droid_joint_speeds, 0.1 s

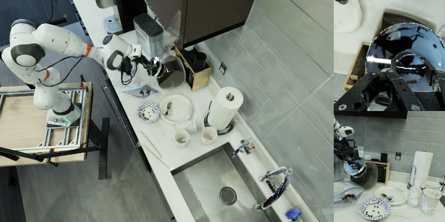R joints 0 -5 15 -142 -35 175 22, 575 186 204, 61 9 -79, -37 91 -18, 43. Camera 625 -707 1307, 2 46 -89, 100 -6 0

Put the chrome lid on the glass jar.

[-0.07, 0.19, 0.02, 0.15, -0.30, 0.02, 0.23, 0.97]
